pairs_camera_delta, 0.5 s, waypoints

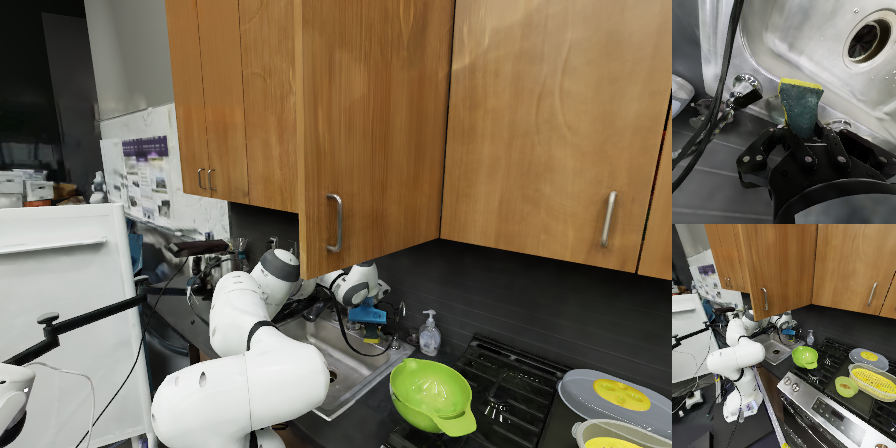R 146 424 1317, 14 85 50, -96 0 28, 45. Camera 722, 0 -98 -20

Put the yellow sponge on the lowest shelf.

position x=-37 y=-67 z=-83 rotation rx=-0.2 ry=+2.3 rz=+2.2 grip=-40
